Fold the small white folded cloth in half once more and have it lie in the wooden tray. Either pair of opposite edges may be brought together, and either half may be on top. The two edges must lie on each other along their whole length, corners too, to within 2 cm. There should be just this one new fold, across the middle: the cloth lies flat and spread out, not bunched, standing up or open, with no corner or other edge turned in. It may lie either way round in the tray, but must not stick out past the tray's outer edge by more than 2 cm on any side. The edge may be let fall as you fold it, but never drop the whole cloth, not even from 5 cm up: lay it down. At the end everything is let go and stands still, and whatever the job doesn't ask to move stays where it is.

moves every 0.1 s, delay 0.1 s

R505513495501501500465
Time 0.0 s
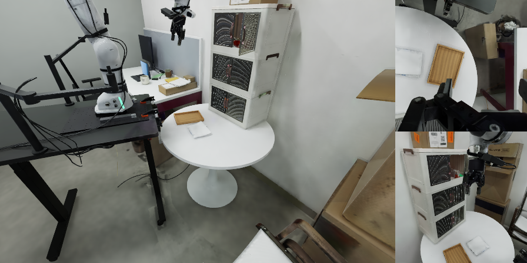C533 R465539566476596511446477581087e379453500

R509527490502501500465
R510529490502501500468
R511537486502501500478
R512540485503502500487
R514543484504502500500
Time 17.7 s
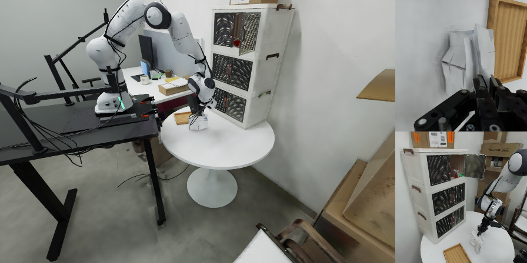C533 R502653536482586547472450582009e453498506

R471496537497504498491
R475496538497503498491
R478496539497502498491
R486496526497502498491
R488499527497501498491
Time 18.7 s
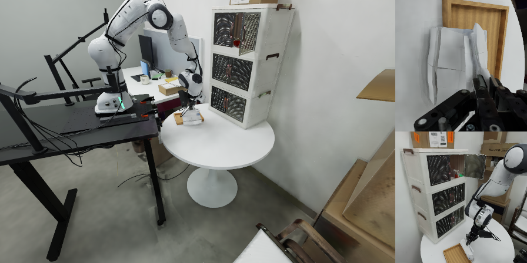C533 R486656566485587548474450583009e451498516

R494520535497502499491
R498520532498503499491
R500518528498503499491
R501516523498503499491
R503512517498503499491
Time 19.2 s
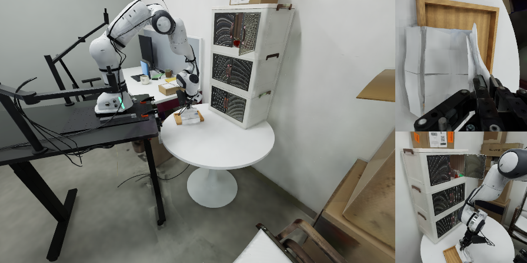C533 R482660577484587547472450582009e452502521

R504510514498504499491
R504509512498504500491
R504509511497504500491
R503509511497504500491
R503509511497503499491
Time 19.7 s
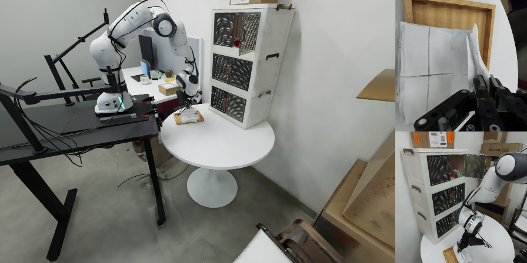C533 R481662582484587547473450582009e452505524

R503509511497503499491
R503508510497504499491
R504507507497504500491
R504506504498504500491
R505505502498504500491
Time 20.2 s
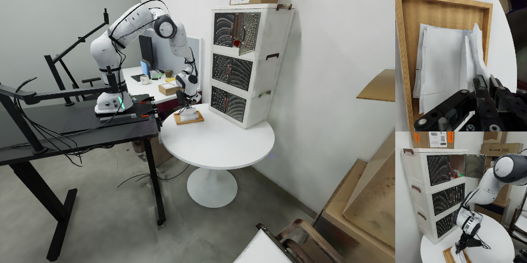C533 R480664585485587547472450582009e452506526

R505505501498504500491
R505504501498504499491
R505504501498503499491
R504504501498503500491
R503503502
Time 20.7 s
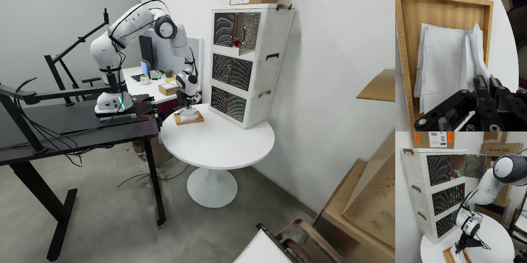C533 R481664585486587547474451583009e452507526

R502502501
hold
hold
R500500497
R500500497
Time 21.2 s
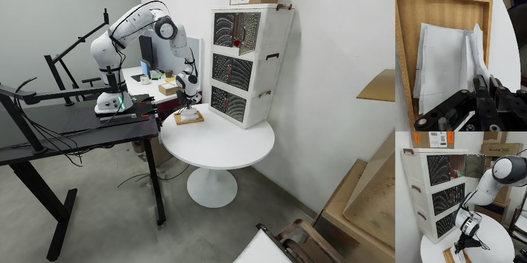C533 R481665586486588546475452584009e452508527

hold
hold
hold
R499499501
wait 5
R502502492500501500491
R504505484500503500491
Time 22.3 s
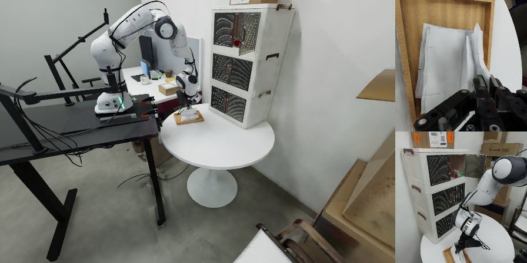C533 R481665585486588546475452584009e453508527

R507512474500505500491
R507517469501507500491
R506518472501506500491
R505521476501504499491
R504521484501503498491
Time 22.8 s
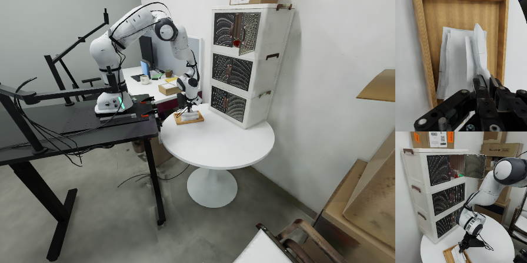C533 R483669576488588546482453586009e454510523

R504519490501502498491
R504518494
R504513498
R504512498
R503511498
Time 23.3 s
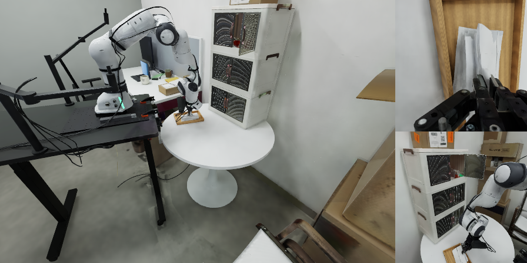C533 R484674572489588546484452586009e457514520

R503512497
R503513496
R503514496501501498491
R503512496
R503510497
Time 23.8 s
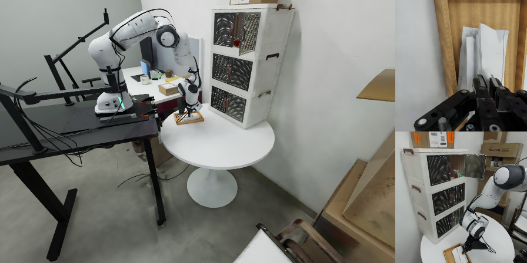C533 R484676571489588547484452586009e457516519

R503507498
R503506499
R502505500
R502505500
R501504500
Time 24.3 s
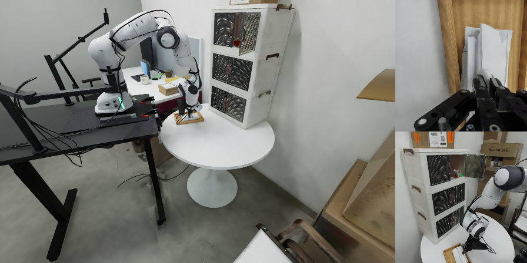C533 R485678571490588547484452586009e458518518

R501503500
R501502500
hold
hold
hold
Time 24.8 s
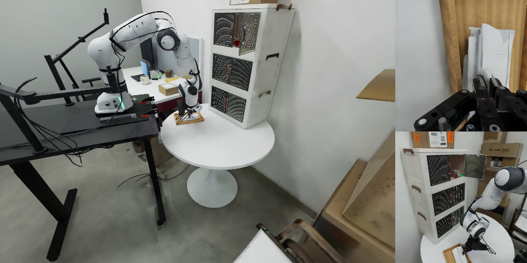C533 R485679571491588547484452586009e458519517

hold
hold
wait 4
R499500500499500500515
R499500500499500500515
R499500500499500500514
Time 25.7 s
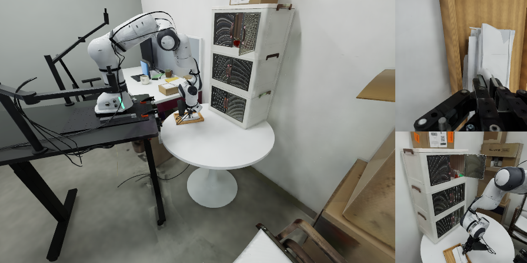C533 R485679571491588547484452586013e458519517

R499500500500500500506
hold
hold
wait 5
R501490495
R502481490
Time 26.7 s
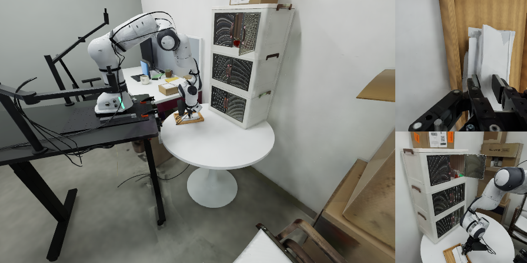C533 R485679571491588547484452586023e458519518

R504464491496500499540
R505447493493499499540
R506429503487499499540
R504417512481499498535
R498432514484499499526
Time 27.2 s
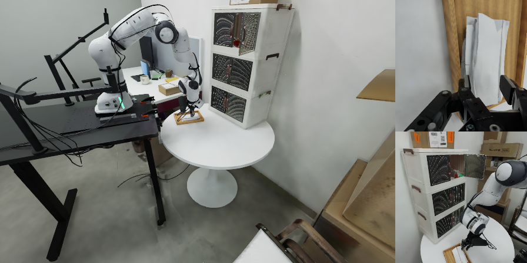C533 R490669569494591541483458589049e455510521

R492439515486500499517
R490449509487500501508
R491467496490501502500
R491479492494501503500
R489488492498501504500
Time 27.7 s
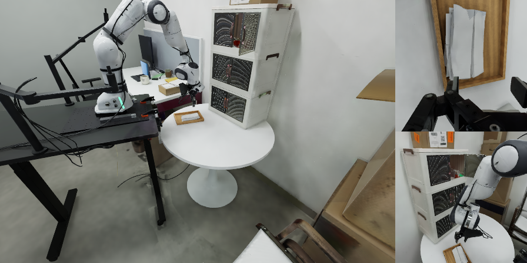C533 R492651576498597526480474595070e441494537

R490493492499501504500
R491494493500500504500
R491493496500500504500
R493492499
R495493500
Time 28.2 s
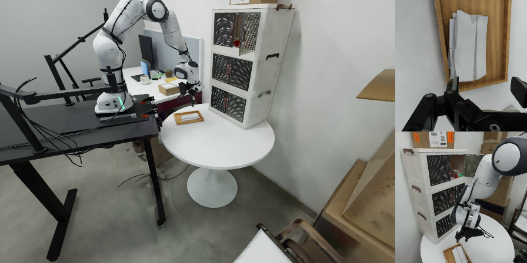C533 R491650574496597524481475595070e439492537

R497494501
R499497500
hold
hold
R501503500
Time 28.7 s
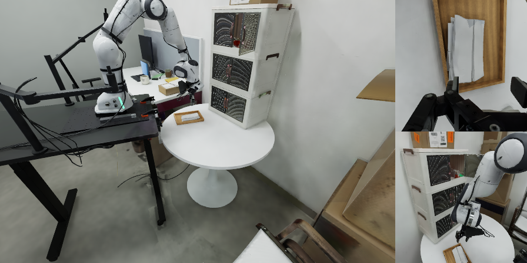C533 R489648574495597525482475595070e438490537

R501503500
R501503500
R501502501
R501502501
R501502501
R501502501
R501502501
R501502501
R501502501
R501502501
R501502501
R501502501
R502502501
R502501501
R502501501
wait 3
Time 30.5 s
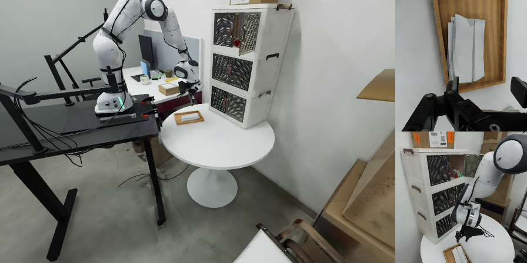C533 R490648574495597525482475595070e438490537

hold
hold
hold
hold
hold
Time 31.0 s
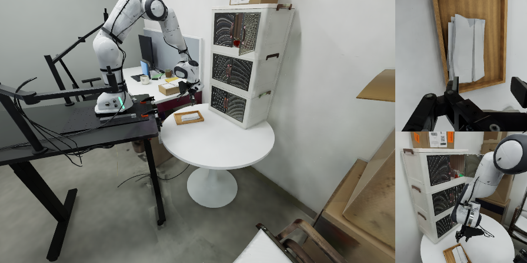C533 R490648574495597525482475595070e438490537

hold
hold
hold
hold
hold
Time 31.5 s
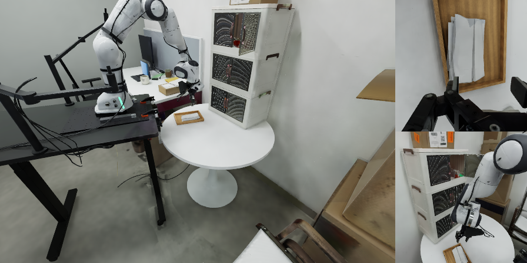C533 R490648574495597525482475595070e438490537

done
